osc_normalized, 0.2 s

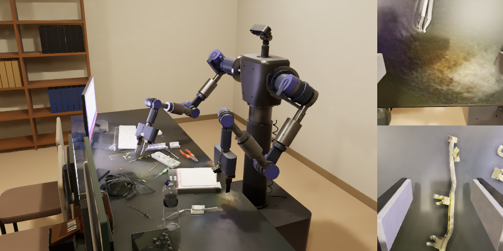R 677 -144 51, 44 23 -87, 45 -89 -1, 47. L 421 474 115, 2 0 -100, -1 -100 0, 90. Camera 1028 1676 890, -32 -88 -34, -94 34 0

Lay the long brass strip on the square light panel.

[0.001, -0.007, -0.081, 0.002, -0.004, -0.004, -0.03, 0.000, 0.000, 0.000, 0.000, 0.000, 0.000, -0.98]
